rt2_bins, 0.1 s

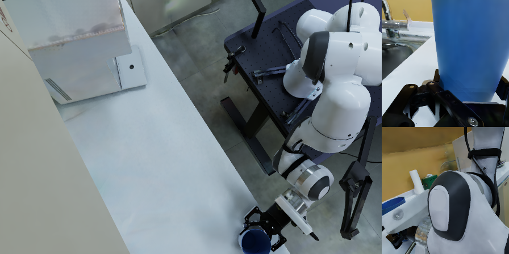R 556 405 56, 98 18 -12, 18 -98 1, 72. Camera 674 239 1082, -14 -25 -96, -86 50 0

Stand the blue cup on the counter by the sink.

0 128 128 128 128 128 128 1
